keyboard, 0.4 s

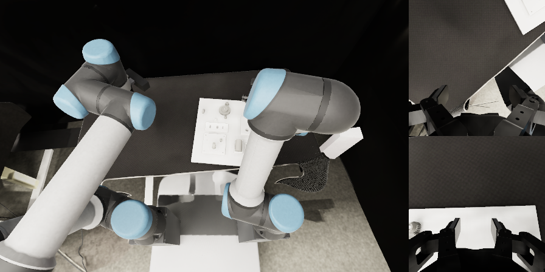R 228 885 676, -4 87 50, 99 11 -11, 43. L -269 637 417, -3 100 -2, 77 1 -64, 85. Camera 949, -2 88 47, 100 2 0

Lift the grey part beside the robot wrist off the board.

R> d41 r21 s25 i11 e1 l4 x1
